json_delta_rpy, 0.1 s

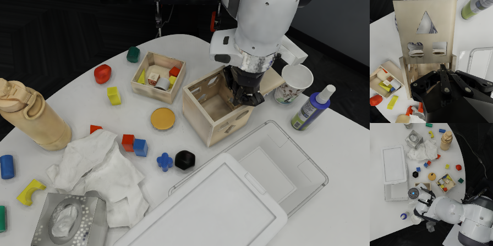R 563 120 131, 1 1 -100, 84 55 1, 0. Camera 919 -13 704, -45 0 -89, -2 100 0

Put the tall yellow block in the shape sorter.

{"arm": {"position": {"x": -3.6, "y": -16.9, "z": 8.3}, "rotation": {"roll": -0.1, "pitch": 0.0, "yaw": -0.4}}}
